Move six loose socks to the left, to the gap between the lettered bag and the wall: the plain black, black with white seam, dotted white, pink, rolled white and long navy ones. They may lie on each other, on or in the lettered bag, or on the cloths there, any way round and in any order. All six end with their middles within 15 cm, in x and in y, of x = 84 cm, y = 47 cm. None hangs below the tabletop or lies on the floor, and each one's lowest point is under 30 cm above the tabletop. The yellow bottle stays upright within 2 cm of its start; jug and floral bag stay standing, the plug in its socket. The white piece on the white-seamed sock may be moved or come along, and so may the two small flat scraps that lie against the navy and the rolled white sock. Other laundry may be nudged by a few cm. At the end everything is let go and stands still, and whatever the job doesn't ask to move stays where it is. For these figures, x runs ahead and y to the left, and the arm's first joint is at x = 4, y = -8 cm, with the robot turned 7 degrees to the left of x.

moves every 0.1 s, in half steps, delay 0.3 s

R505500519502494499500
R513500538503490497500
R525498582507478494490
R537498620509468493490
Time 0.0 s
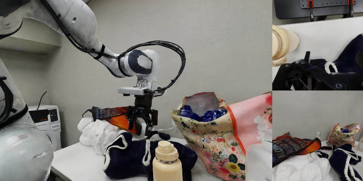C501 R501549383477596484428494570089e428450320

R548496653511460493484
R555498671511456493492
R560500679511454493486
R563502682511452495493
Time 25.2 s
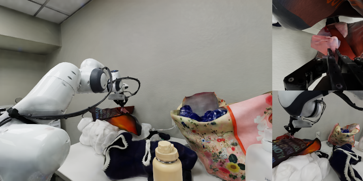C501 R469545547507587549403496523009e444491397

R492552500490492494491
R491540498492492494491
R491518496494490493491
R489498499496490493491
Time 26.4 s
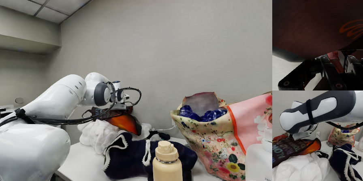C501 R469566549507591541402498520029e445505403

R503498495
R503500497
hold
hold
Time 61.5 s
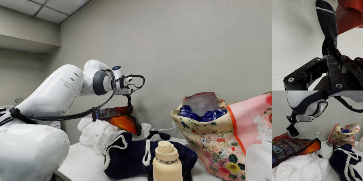C501 R483522558517567572402503520009e447493398

R494614514492500502491
R493590506488500503491
R494560500488502503491
R495540497487502504491
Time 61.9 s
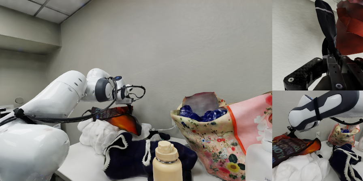C501 R482544561516569570402502520009e448500401

R495520497490502503491
R496508501492502502491
R495504504496500501521
R495502504496500501521
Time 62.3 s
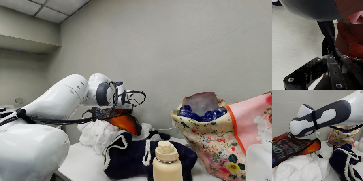C501 R482555560515573567402502519009e448505403

R495502505496500501520
R495502505496500501511
R497500505
R497500505
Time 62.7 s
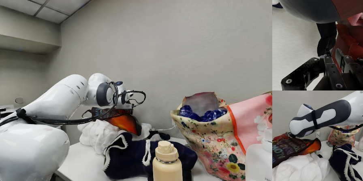C501 R482555560514574566402502520018e448505403

R497502503
hold
hold
hold
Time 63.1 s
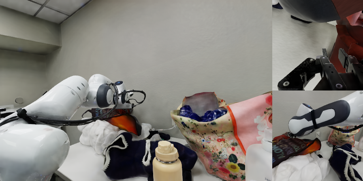C501 R482555560514575564402502519030e448506403

hold
hold
hold
hold
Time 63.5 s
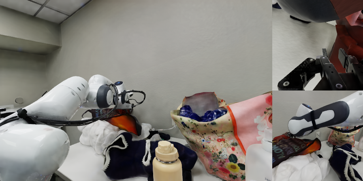C501 R482556560514575565402502519030e448507403

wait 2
R500478492502502499500
R499456488
R498420471503498497500
R500394454503494495500
R522404423492474488507
R545424399484458480507
R565462376474442474512
R572488368469434471506
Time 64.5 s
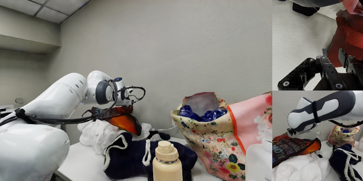C501 R482547560515573566402503519030e448503402

R567502367466428468511
R562506371468424467506
R557506376468424467513
R558504380468424467508
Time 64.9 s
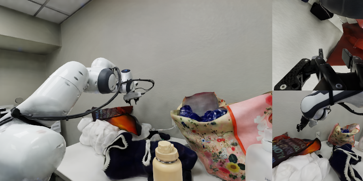C501 R496537545509579561402519490044e455489392

R561500382468426467513
R564498385468426465506
R567502390470426465514
R571506395471426464509
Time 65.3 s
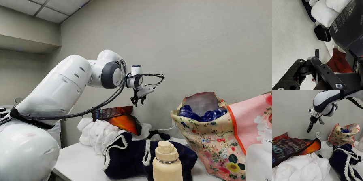C501 R508539527502588548418529451057e463483384

R570518408473424464515
R570528416476422465508
R562550433481420468508
R555568445485420469500
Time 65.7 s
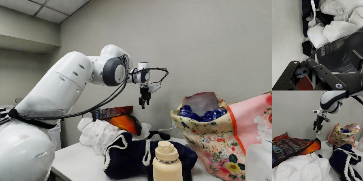C501 R520540510502594534448530420071e467481380

R542604470491418475500
R533630493498416478500
R520652521506420484500
R511662540509422489500
